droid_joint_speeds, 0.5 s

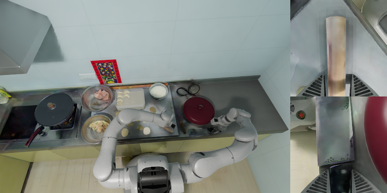R joints 68 -78 -160 -62 25 27 58, 381 -566 25, 2 20 -98, 100 -6 0, 36. L joints -45 -7 114 -89 -26 52 -51, 443 -133 44, 19 2 -98, -76 63 -14, 45. Camera -85 24 1330, 55 -2 -83, -6 -100 -2

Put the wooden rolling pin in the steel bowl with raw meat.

[0.00, 0.00, 0.00, 0.00, 0.00, 0.00, 0.00, 0.53, 0.00, -0.02, 0.00, 0.02, 0.00, -0.01, -0.01, 1.00]
